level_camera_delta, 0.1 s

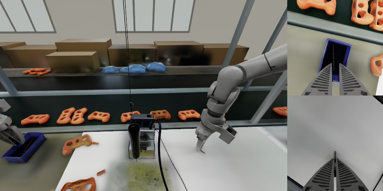R 291 557 361, 0 100 1, -76 0 -65, 2. L -607 495 351, 9 99 8, 96 -11 24, 19. Base. Camera 579, 0 54 84, 100 0 0

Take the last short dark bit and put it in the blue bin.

R496493497500500500498 L500500500500500500501 B500500500
